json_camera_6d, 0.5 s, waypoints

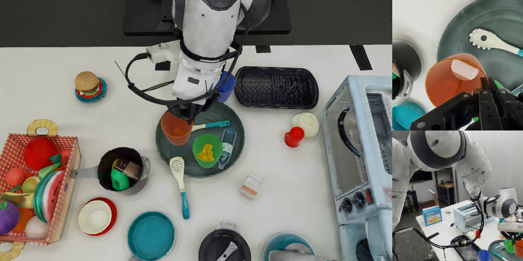R -15 -29 709, -14 53 84, 88 -33 35, 4. Camera 756, -1 -45 -89
{"arm": {"position": [-0.015, -0.029, 0.709], "rotation": [-0.459, -0.785, 0.417, 0.878, -0.329, 0.348], "gripper": 0.004}}

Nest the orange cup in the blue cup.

{"arm": {"position": [0.108, -0.192, 0.729], "rotation": [-0.003, -0.878, 0.479, 0.989, 0.069, 0.131], "gripper": 0.000}}
